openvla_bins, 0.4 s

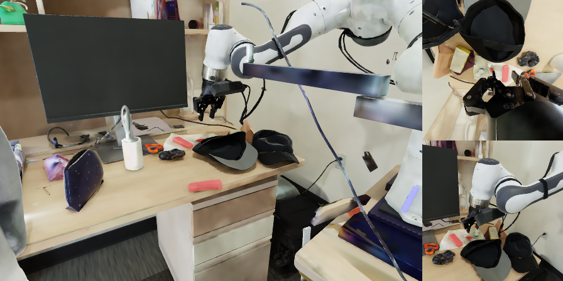R -19 -94 1039, -16 81 57, -81 23 -54, 50. Camera 446, 0 -93 -37

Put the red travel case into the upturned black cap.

102 141 151 122 124 121 146
